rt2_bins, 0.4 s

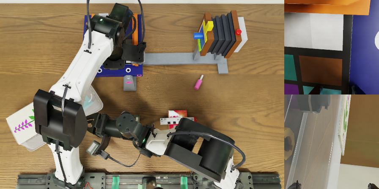R 191 221 114, 20 97 -17, 2 16 99, 46. L 401 118 150, 17 2 -98, -98 -2 -17, 18. Camera 22 31 890, 33 -1 -94, 0 -100 1

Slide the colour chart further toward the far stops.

0 128 128 128 128 128 128 130 127 128 128 128 128 128 205
